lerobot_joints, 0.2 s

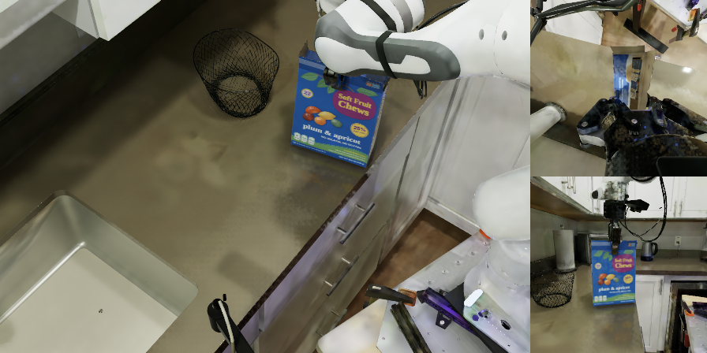R joints -22 -26 34 -140 5 123 -24, 438 72 216, 10 -17 -98, -52 83 -19, 53. Camera -263 732 1202, 48 -33 -81, -56 -83 0
{"j1.pos": -22.1, "j2.pos": -26.3, "j3.pos": 33.7, "j4.pos": -140.3, "j5.pos": 5.4, "j6.pos": 122.9, "j7.pos": -24.4, "grip.pos": 60}

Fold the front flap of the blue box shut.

{"j1.pos": -20.7, "j2.pos": -22.5, "j3.pos": 27.9, "j4.pos": -136.1, "j5.pos": 12.0, "j6.pos": 116.5, "j7.pos": -32.4, "grip.pos": 86}
